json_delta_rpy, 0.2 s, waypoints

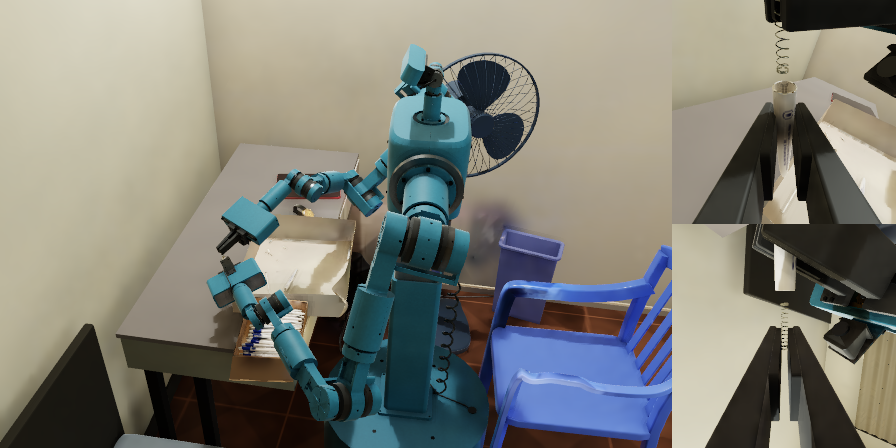R 535 123 236, 53 78 -34, -84 54 -7, 4. L 531 114 177, 49 -86 -14, -82 -51 27, 9. Camera 36 1492 1290, 11 -82 -56, -99 -13 0

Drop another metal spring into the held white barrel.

{"right": {"grip": 0.00}, "left": {"position": {"x": 0.0, "y": 0.0, "z": -0.1}, "grip": 0.00}}
